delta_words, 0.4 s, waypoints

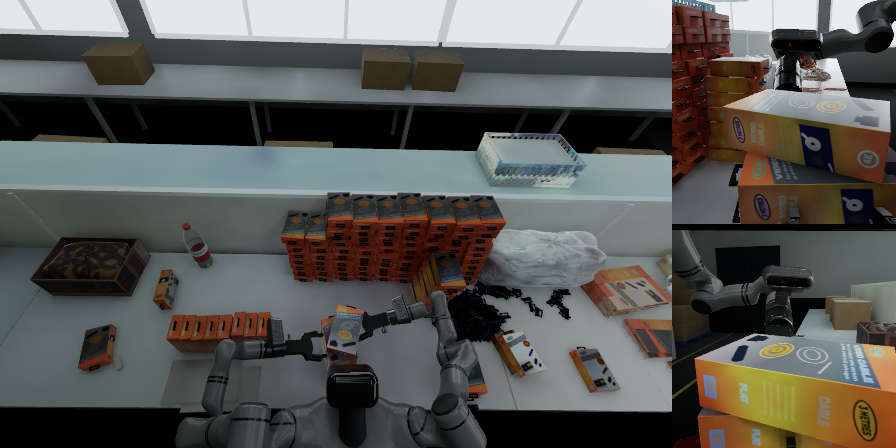R 92 1101 443, -94 29 -16, -17 0 99, 66. L -22 1098 377, 90 38 20, 21 1 -98, 66. Camera 1353, 2 76 65, 100 -3 0

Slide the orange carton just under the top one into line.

R right 24 up 3 near 11 cw 7 tipright 1 L left 12 up 19 away 19 ccw 1
